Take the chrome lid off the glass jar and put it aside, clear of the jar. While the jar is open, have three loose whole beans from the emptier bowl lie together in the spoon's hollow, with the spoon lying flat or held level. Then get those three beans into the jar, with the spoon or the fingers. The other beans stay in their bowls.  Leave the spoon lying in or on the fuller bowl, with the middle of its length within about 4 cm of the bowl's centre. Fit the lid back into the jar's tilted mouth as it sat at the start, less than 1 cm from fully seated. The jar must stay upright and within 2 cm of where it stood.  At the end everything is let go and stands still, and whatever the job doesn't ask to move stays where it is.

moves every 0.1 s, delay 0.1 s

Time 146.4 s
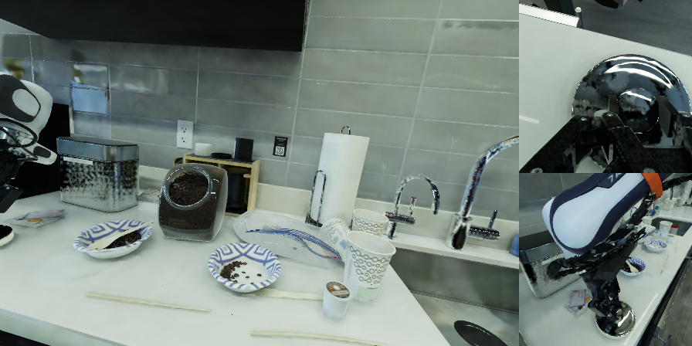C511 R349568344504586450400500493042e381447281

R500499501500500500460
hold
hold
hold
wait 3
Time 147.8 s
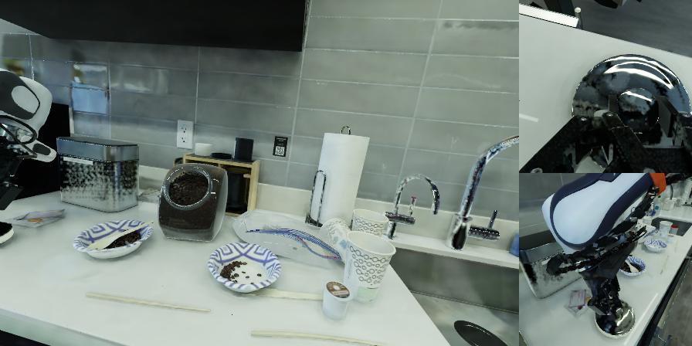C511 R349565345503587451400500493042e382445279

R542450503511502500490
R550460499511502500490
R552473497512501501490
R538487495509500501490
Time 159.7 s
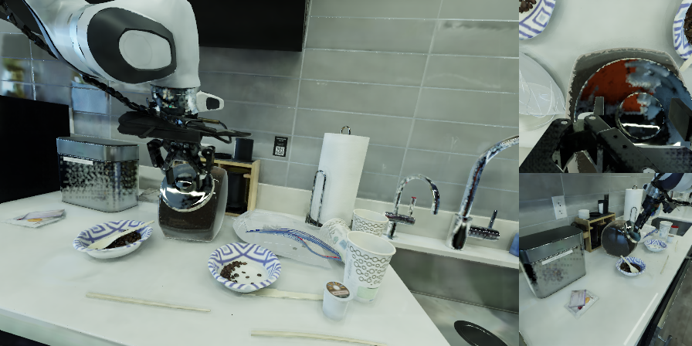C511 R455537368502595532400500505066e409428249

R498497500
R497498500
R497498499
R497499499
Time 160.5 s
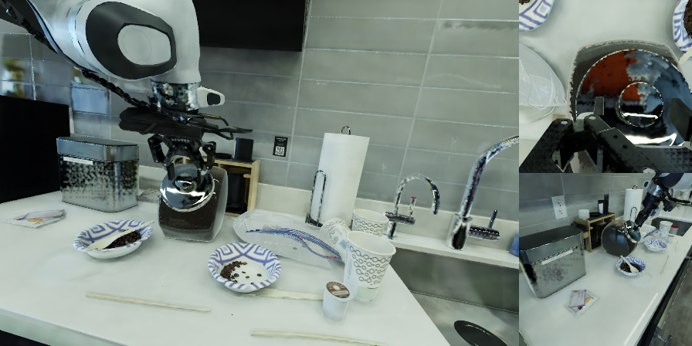C511 R455533369501594535400500504067e410427246

R497446480497500501512
R500439479497501501508
R502455482496502500506
R503474486496503500500
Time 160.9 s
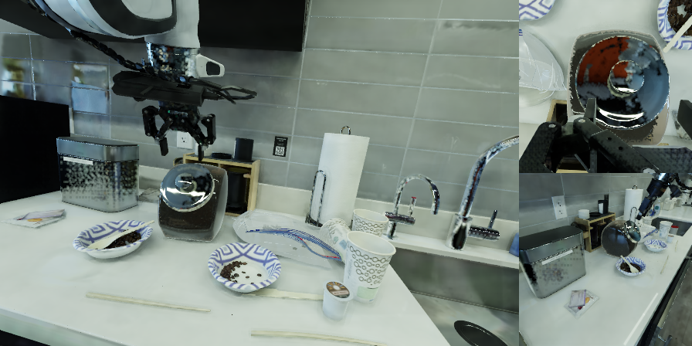C511 R453519366499593537400498501080e412426236

R504492490495503499500
R504503493495504498500
R505506494494504498500
R505506495495504498500
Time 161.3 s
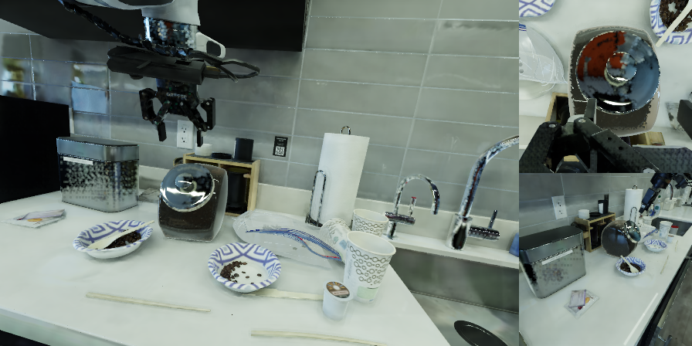C511 R453513364498593537400497501079e412426231

R505505496496503499500
R505503498497502499500
R504501500
R502499502
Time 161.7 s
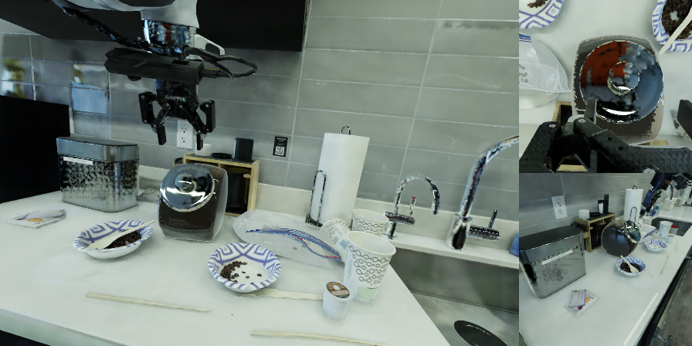C511 R454515362500594534400498504079e412426232

R501498502
R500498502
hold
hold
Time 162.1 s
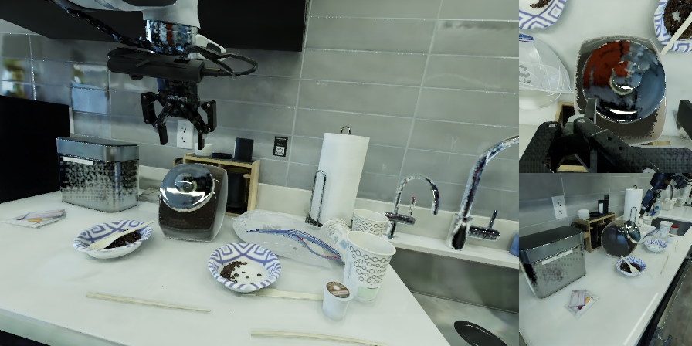C511 R454514363500594533400499504079e412426233

hold
hold
hold
hold
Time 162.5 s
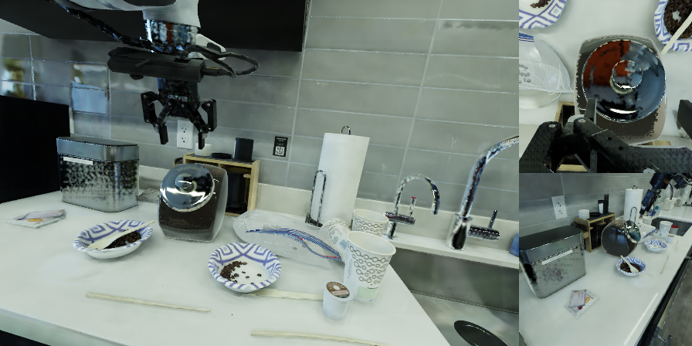C511 R454514363500594533400499504079e412426233

hold
hold
hold
hold
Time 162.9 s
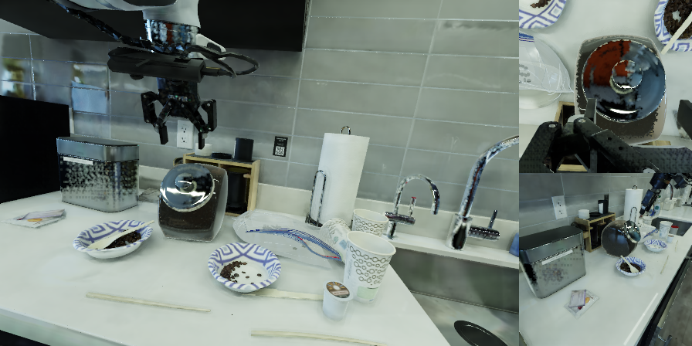C511 R454514363500594533400499504079e412426233

hold
hold
hold
hold
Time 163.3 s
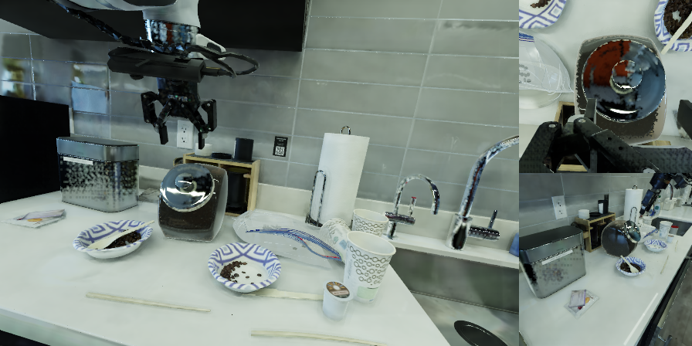C511 R454514363500594533400499504079e412426233

done
